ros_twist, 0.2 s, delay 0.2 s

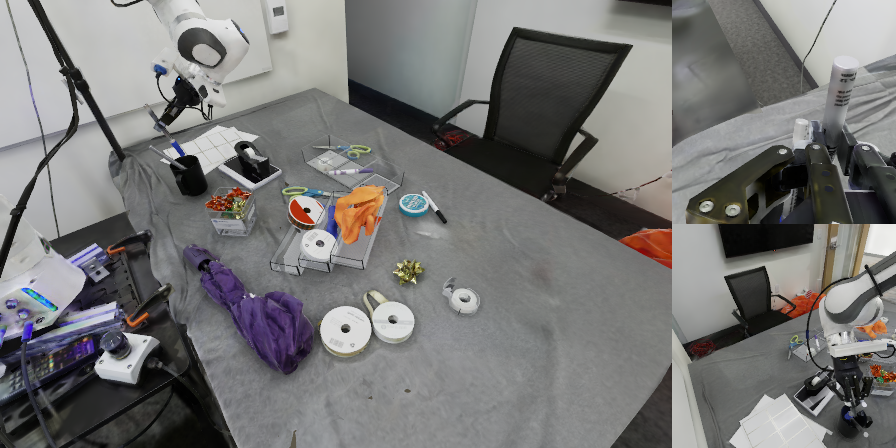R 359 313 212, -72 35 -60, 46 88 -5, 14. Camera 269 -714 629, 39 62 -68, 82 -57 -6

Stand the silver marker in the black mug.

twist: {linear: {x: 0.013, y: -0.008, z: -0.058}, angular: {x: 0.00, y: 0.00, z: 0.00}}
gripper: {position: 0.000}
